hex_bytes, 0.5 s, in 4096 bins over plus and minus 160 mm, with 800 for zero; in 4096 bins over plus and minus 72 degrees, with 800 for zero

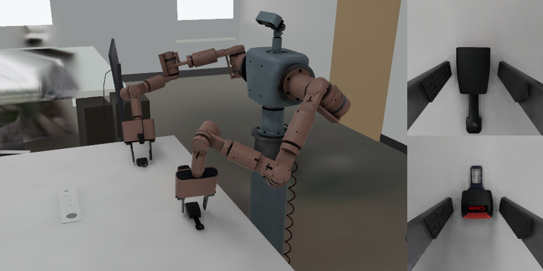R -291 821 1929, 11 93 -35, -95 0 -32, 75. L -37 820 1464, -8 93 37, 97 -1 24, 76. Camera 850, 0 34 94, 100 0 0

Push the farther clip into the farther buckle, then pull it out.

7CE7FA8818047FF7F41317D57F38777FC80280013E
